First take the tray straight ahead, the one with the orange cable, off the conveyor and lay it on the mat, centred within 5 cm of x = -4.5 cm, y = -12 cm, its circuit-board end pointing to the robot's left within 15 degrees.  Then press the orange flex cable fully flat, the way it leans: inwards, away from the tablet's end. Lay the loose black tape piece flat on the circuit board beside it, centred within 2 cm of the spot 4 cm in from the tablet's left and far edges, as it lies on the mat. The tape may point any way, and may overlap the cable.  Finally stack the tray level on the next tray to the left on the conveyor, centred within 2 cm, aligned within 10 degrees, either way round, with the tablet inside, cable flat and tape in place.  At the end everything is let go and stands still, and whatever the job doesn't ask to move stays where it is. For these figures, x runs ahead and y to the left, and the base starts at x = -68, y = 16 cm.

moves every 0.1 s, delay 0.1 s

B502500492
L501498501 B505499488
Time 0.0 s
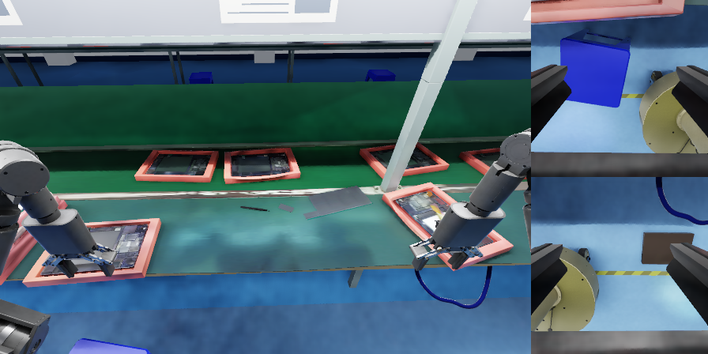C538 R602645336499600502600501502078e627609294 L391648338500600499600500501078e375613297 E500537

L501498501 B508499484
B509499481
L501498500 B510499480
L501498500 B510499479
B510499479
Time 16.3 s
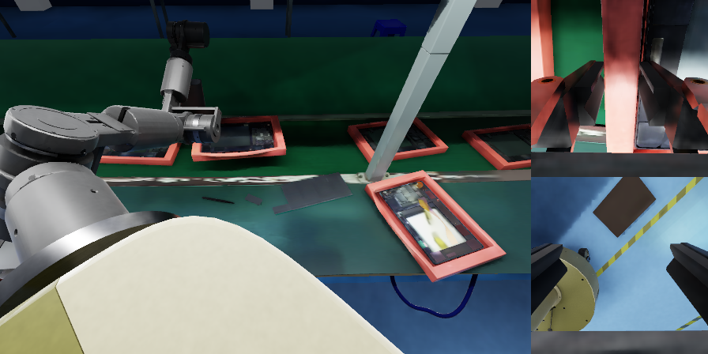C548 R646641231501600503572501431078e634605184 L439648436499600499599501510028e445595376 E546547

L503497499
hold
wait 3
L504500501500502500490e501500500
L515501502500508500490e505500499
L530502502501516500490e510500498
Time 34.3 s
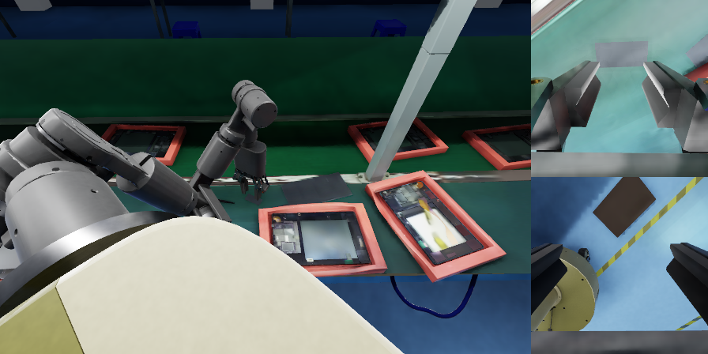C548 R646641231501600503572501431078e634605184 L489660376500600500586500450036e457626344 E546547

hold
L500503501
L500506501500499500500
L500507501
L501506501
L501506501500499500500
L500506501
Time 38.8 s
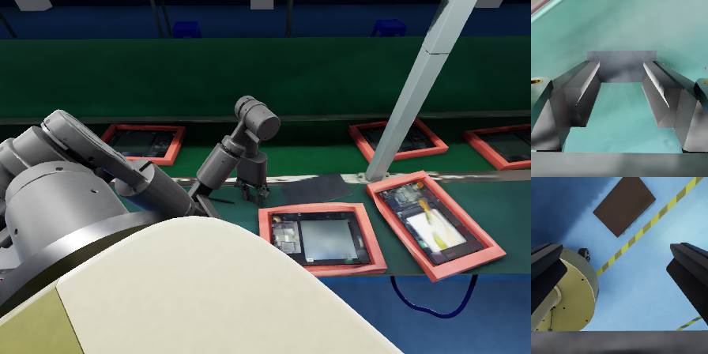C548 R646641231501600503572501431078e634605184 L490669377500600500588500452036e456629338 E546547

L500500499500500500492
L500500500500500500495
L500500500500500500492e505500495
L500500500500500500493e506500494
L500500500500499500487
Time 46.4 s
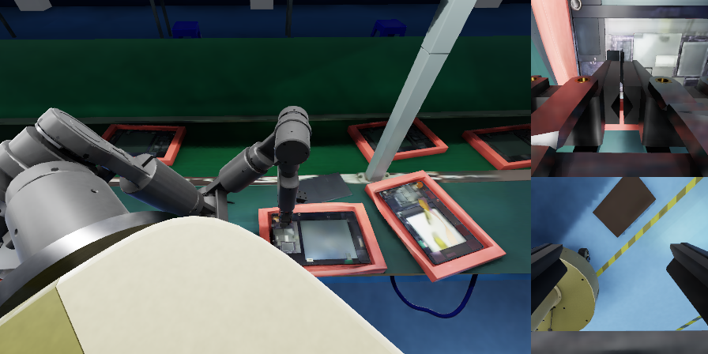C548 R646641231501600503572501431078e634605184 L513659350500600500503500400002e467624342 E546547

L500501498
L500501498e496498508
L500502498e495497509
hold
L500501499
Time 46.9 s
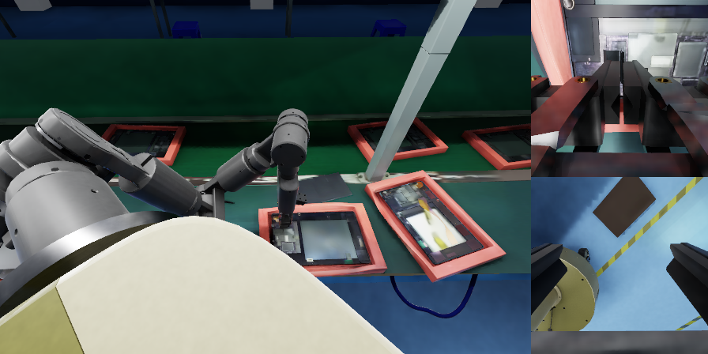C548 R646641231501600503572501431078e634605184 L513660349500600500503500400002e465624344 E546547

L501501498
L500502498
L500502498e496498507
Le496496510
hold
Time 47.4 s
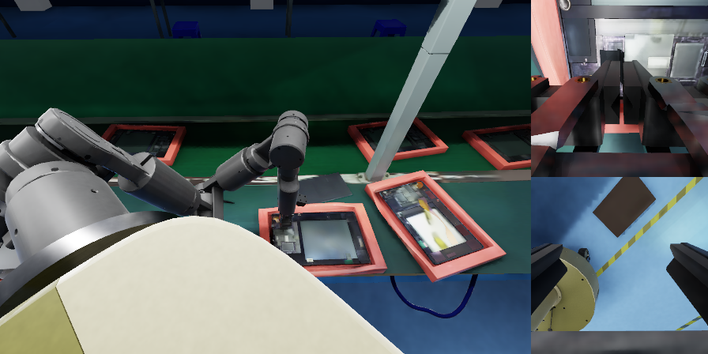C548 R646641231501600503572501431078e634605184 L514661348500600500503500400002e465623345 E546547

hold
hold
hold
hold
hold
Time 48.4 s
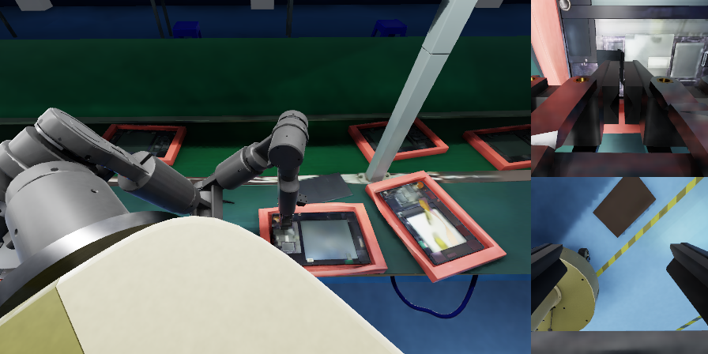C548 R646641231501600503572501431078e634605184 L514660348500600500503500400006e464623346 E546547

Le496494512
L500499501500500500540
L501499499500500500540
L500495500500500500528
L500491500500500500509
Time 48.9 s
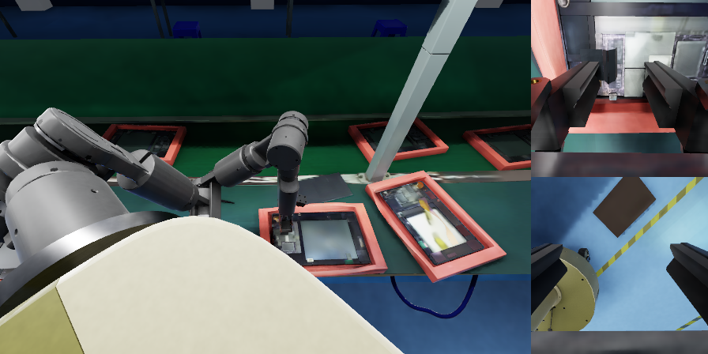C548 R646641231501600503572501431078e634605184 L513661348500600500503500400041e464622347 E546547

L500485500e511493501
L500480500e520496489
L501487500e513497492
L501497499e501497505
Le497497508
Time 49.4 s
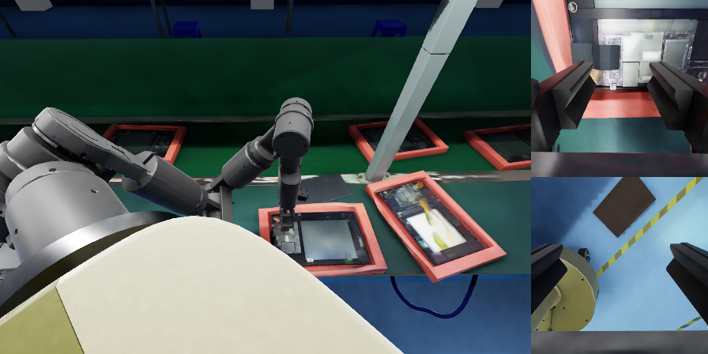C548 R646641231501600503572501431078e634605184 L513654348499600499503499400045e471621343 E546547

Le497497509
Le497496509
Le497496509
Le497497508
Le497497508
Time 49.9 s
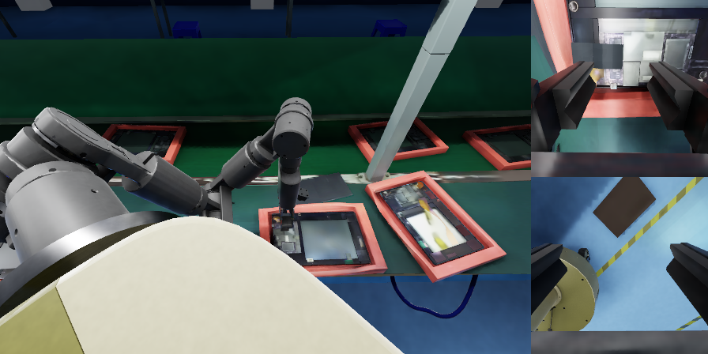C548 R646641231501600503572501431078e634605184 L513654348499600499503499400045e471621343 E546547

Le497497508
Le497497507
Le497497507
Le497497507
Le497497507
Le497497507
Le497497507
Le497497507
Le497497507
Le497497507
Le497497507
Le497497507
L502499500500499500500e504501493
L507500499500497500500e507500493
L514500497499494500500e507496498
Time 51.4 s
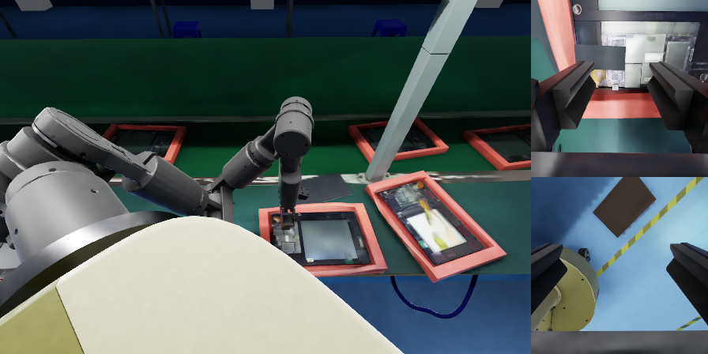C548 R646641231501600503572501431078e634605184 L514654348499600500504500400045e472621342 E546547

L520500496499491500500e510493501
L526500494499488500500e512491501
L530501493499486500500e515488501
L533501493499484500500e516486501
L535501492499482500500e518484501
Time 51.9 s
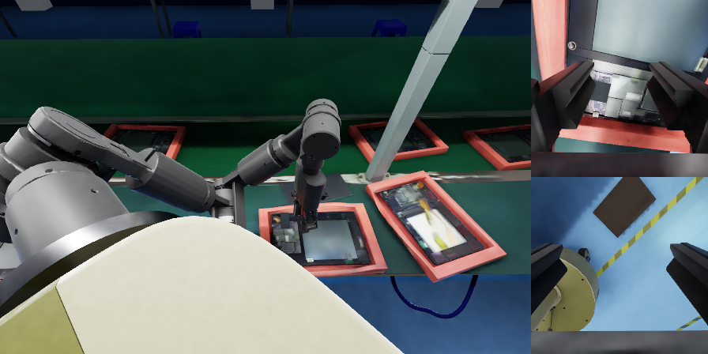C548 R646641231501600503572501431078e634605184 L527655345499600498527498404045e478616342 E546547

L537501491499481501500e520482500
L538501491499480501500e521479500
L538500491499478501500e521478500
L536501492500476501500e520478498
L534501493500476501500e519477498
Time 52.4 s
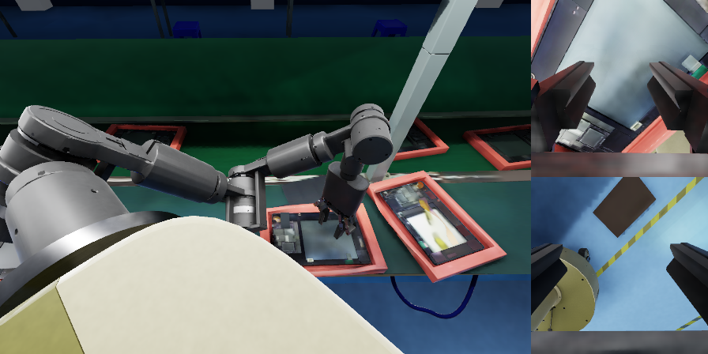C548 R646641231501600503572501431078e634605184 L547656341498600496564498424045e489605342 E546547

L533501494500476501500e518476497
L531501495501476501500e518476496
L528501496501476500500e516477496
L525501498502477500500e514478496
L522501500502478501500e514478495
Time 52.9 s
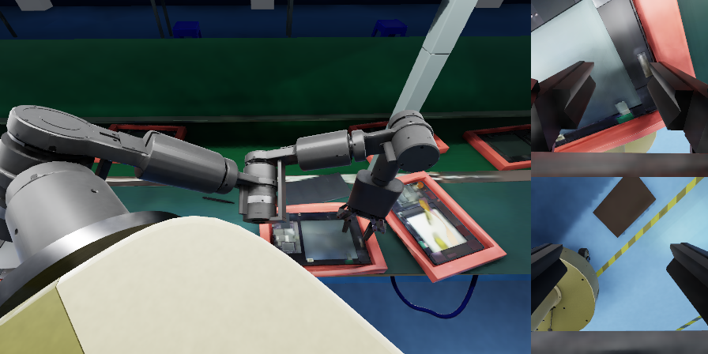C548 R646641231501600503572501431078e634605184 L564657339499600496593500462045e499593341 E546547

L519501502501479500500e512480495
L516500503502482499500e509483496
L513500503502485500500e508485496
L510500503501487500500e507486496
L507500502501491500500e504491498
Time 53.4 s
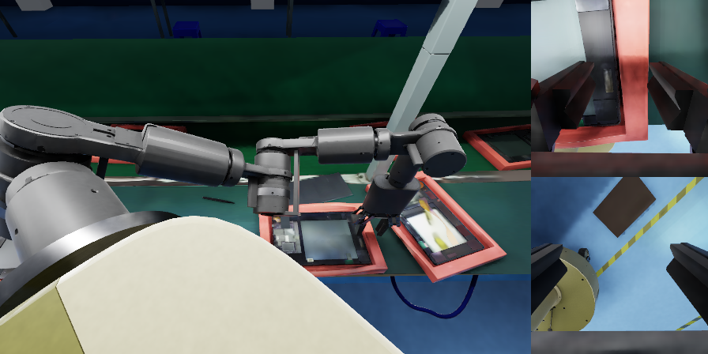C548 R646641231501600503572501431078e634605184 L573658340499600499600501498045e504584338 E546547

L504499501501496500500e502495499
L501499501e500500500
hold
hold
hold
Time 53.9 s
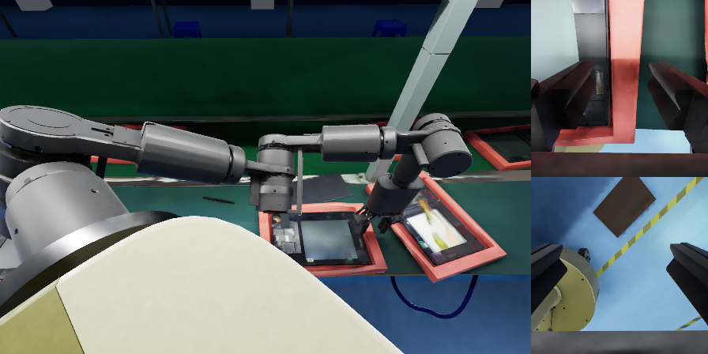C548 R646641231501600503572501431078e634605184 L574657341500600501600500504045e506581338 E546547

hold
L502506500
L504511500
L503510500
L501510500e499498504
L500512500e498499506
L500510499499500500495
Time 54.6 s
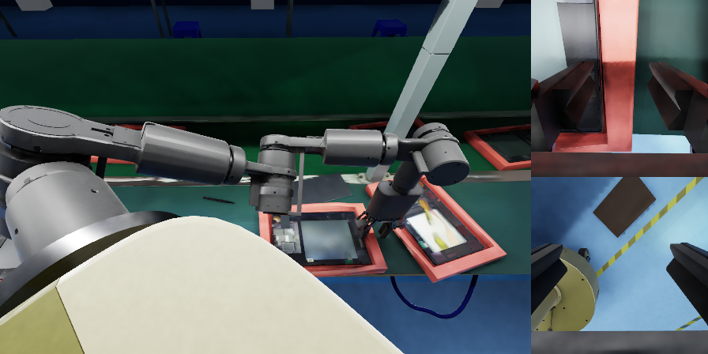C548 R646641231501600503572501431078e634605184 L576662340500600500600500503045e506580337 E546547

L500508500500500500495
L500505500500500500460
L500501500500500500460
L501500500500500499473
L501500500500500499474
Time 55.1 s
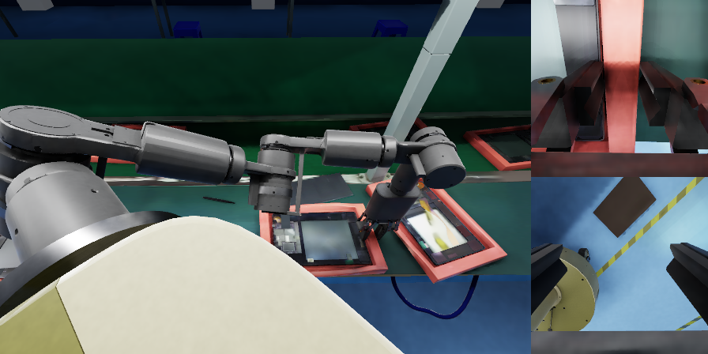C548 R646641231501600503572501431078e634605184 L576664340500600500600500503028e506580337 E546547

L500500500500500500474
L501493500
L501486500
L491480505
L483474511
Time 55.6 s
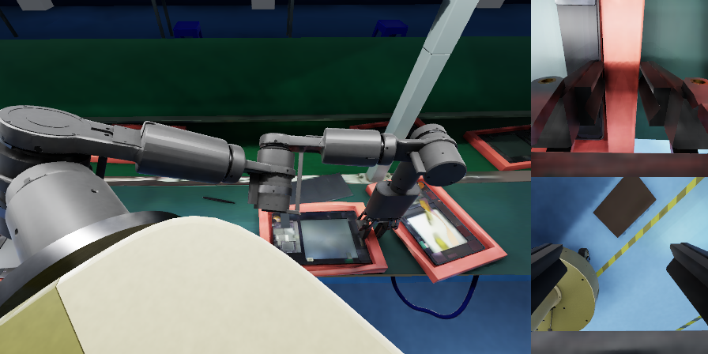C548 R646641231501600503572501431078e634605184 L575661340500600500600500504028e505580339 E546547

L480474514
L480474514
L480474514
L481474513
L489485507e493494513
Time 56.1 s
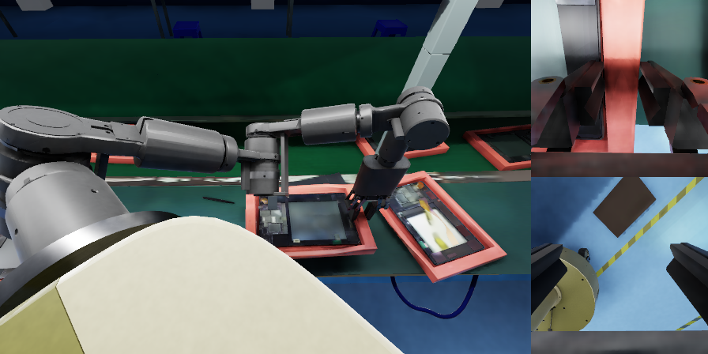C548 R646641231501600503572501431078e634605184 L564647347500600500600500504027e499582349 E546547

L497496502e497495506
hold
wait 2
L500500502e500500501
L498501509e498501503
L496502519e494503506
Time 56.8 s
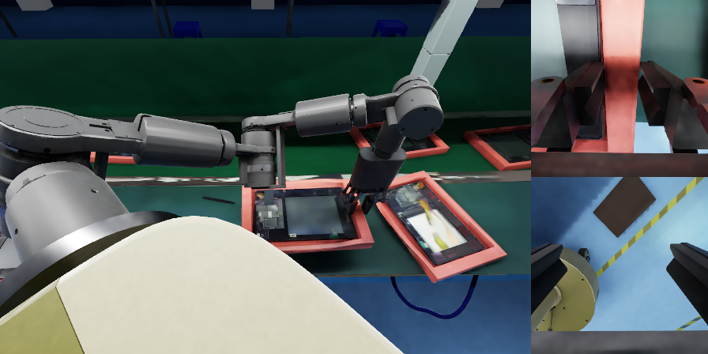C548 R646641231501600503572501431078e634605184 L563644349500600500600500504027e497581353 E546547

L493503529e491503510
L489503538499500499490e487505513
L484504546e484507515
L478505553e482506517
L472506559e479506518
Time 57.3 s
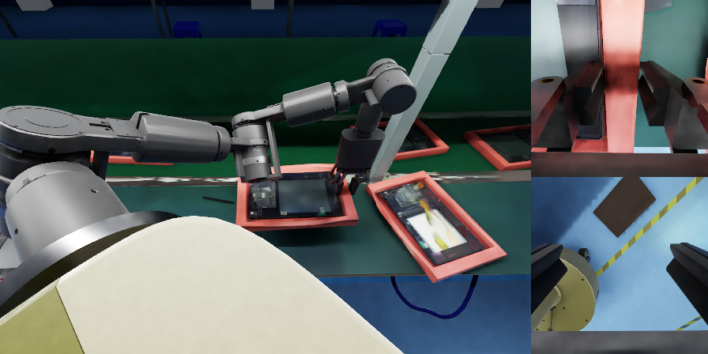C548 R646641231501600503572501431078e634605184 L557645369502600499600498502027e491582359 E546547

L466506563500499499490e476507519
L459506565e473507520
L451506567e472506519
L443506567501499500490e470506518
L436506565e468505518
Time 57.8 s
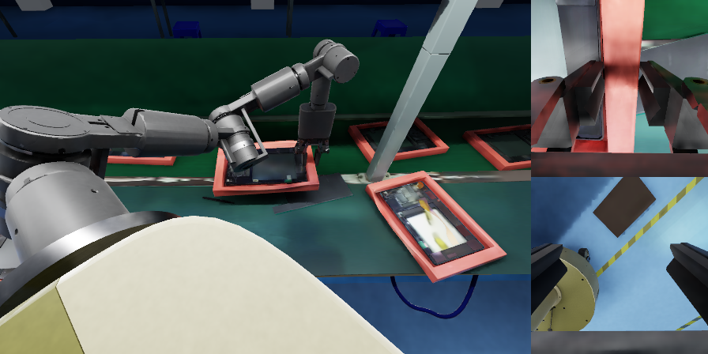C548 R646641231501600503572501431078e634605184 L534649403502600499600498502027e477585368 E546547

L429506561501499501490e468503517
L424505557e467502515
L419504551500499501490e467501514
L416503544501500502490e466501512
L416502537e466501510
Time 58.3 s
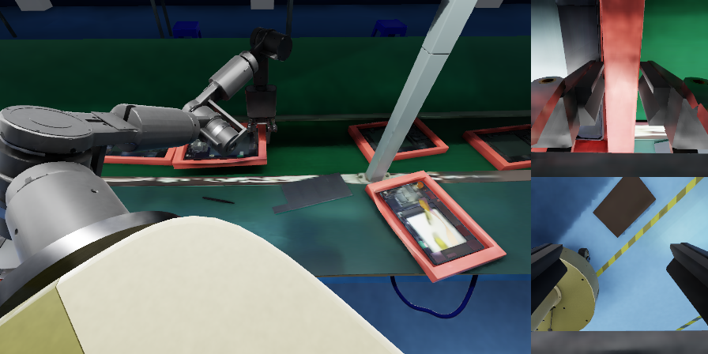C548 R646641231501600503572501431078e634605184 L493651434501600500600499501027e459587376 E546547

L416501530500500501490e467499509
L417500523500501501490e469497508
L421499517e470497506
L425499511499500501490e472496505
L431499507499501501490e474495504
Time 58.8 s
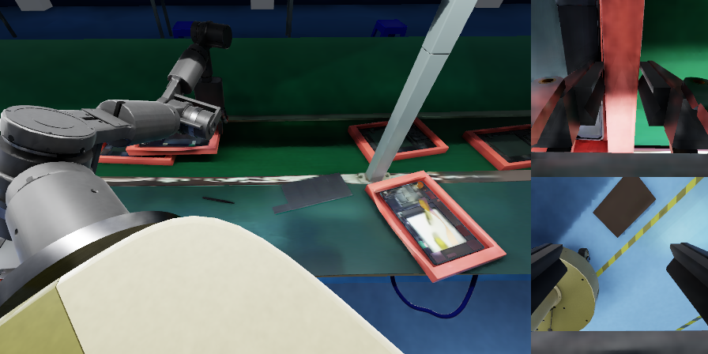C548 R646641231501600503572501431078e634605184 L449652446499600500600501498027e442587380 E546547

L438498503500501500490e476497502
L445497500500502499490e479498501
L453498498e481497501
L461498497500500500490e485498500
L470498497e488498500
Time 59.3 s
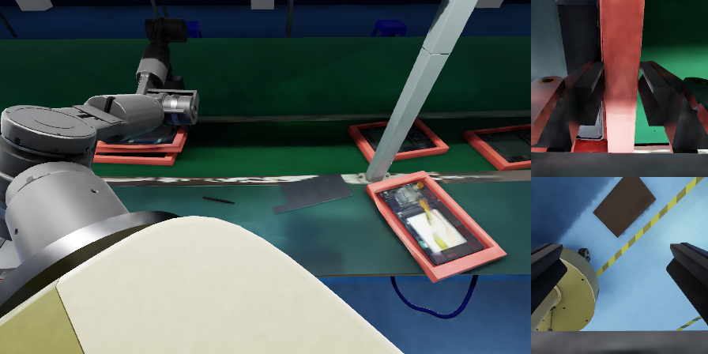C548 R646641231501600503572501431078e634605184 L419650447500600500600500494027e431585381 E546547

L479499497500501500490e491499500
L488499498e495499500
L495500500e499499500
hold
hold
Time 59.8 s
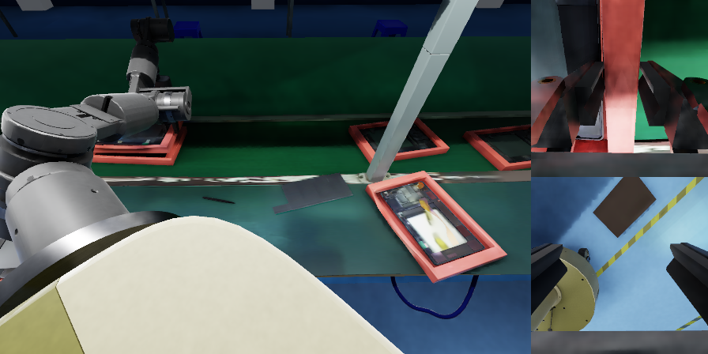C548 R646641231501600503572501431078e634605184 L411650445500600499600500493028e427584381 E546547

hold
hold
L500503500
L500506500
L500507500
L500507500
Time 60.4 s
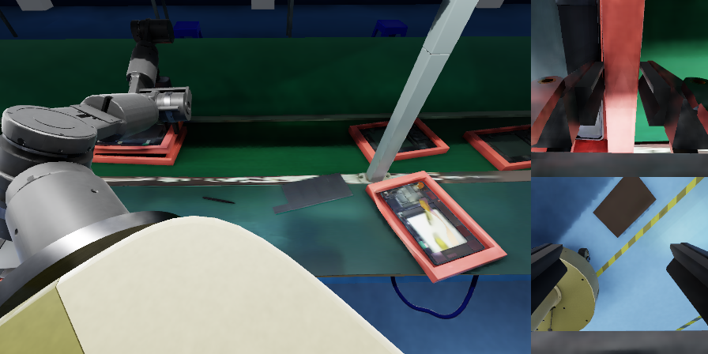C548 R646641231501600503572501431078e634605184 L411651446500600499600500494028e427585381 E546547

L500506500
L500505499
L500505500
L500505500
L500504500
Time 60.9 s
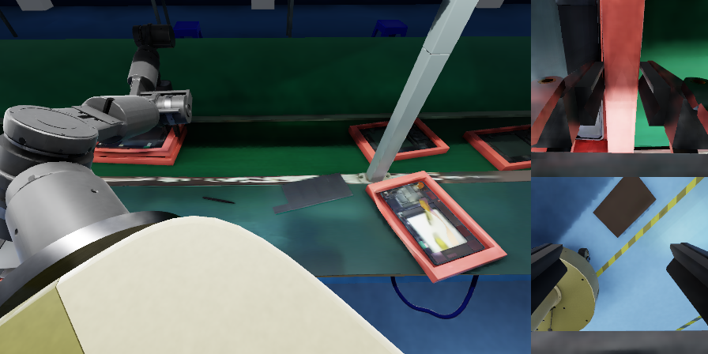C548 R646641231501600503572501431078e634605184 L411654446500600499600500493028e427586381 E546547

L500503500
L500503500
L501503500
L501503500
L500503500
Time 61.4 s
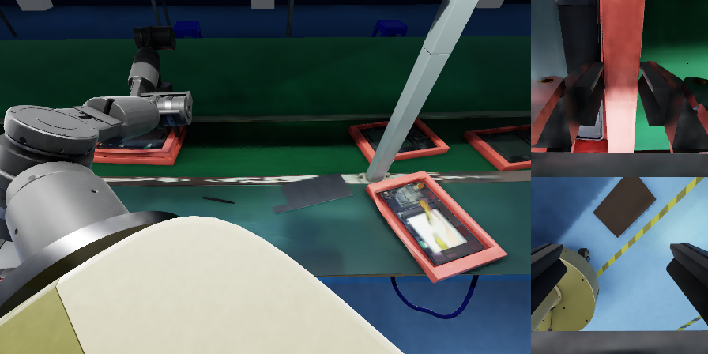C548 R646641231501600503572501431078e634605184 L411655446499600500600501494028e427587380 E546547

L500502500
L500502500
L501503500
L501503499
L500502499
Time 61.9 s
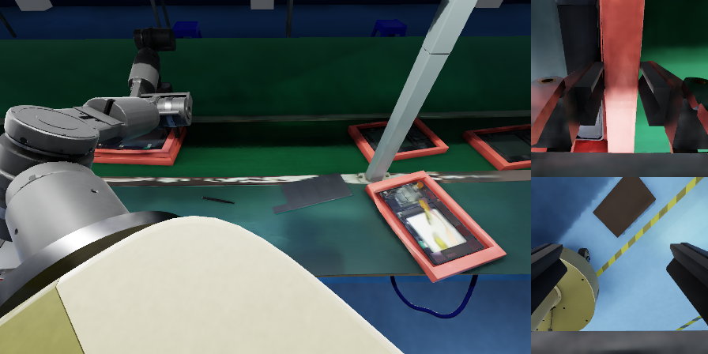C548 R646641231501600503572501431078e634605184 L410656446499600500600501494028e427587380 E546547

L500503500
L501503500
L501502500
hold
hold
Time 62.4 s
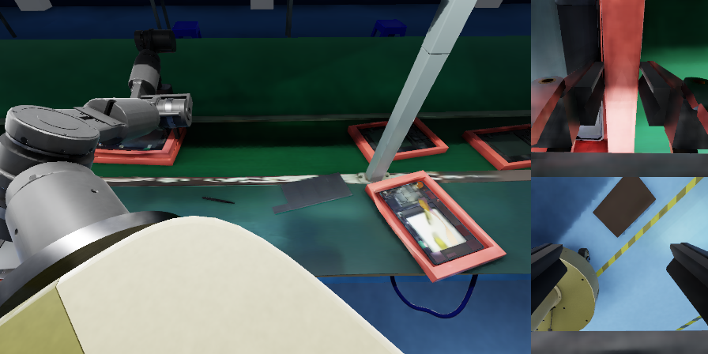C548 R646641231501600503572501431078e634605184 L410657446499600500600501494027e427588380 E546547

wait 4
L500500500500500500520
L500500500500500500520
L500500500500500500518
L500500500500499500506
hold
hold
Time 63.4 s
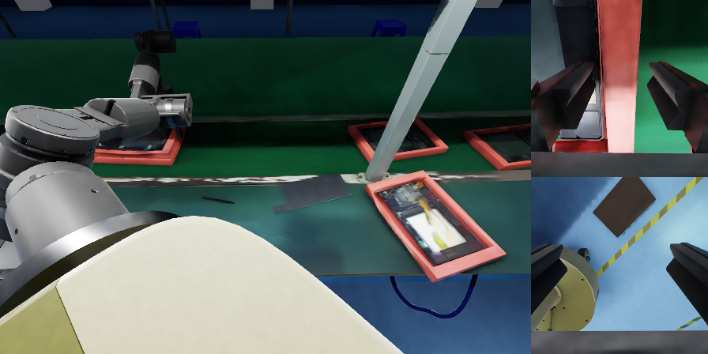C548 R646641231501600503572501431078e634605184 L411658446499600500600501493045e427588380 E546547

hold
L500491500
L500482500
L502481492
L504481485
L506482482
L506482483
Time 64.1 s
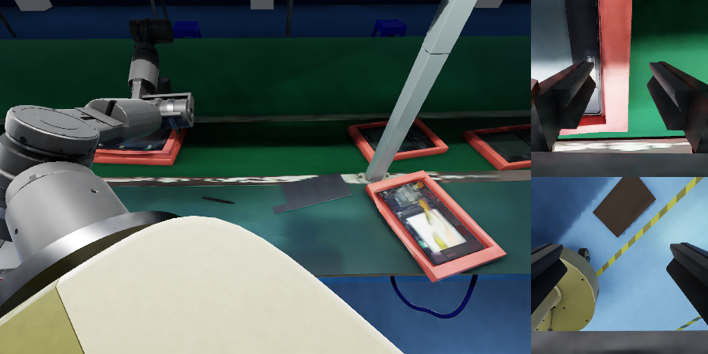C548 R646641231501600503572501431078e634605184 L412649442499600500600501494045e428589380 E546547

L503491491
L501499498
hold
hold
hold
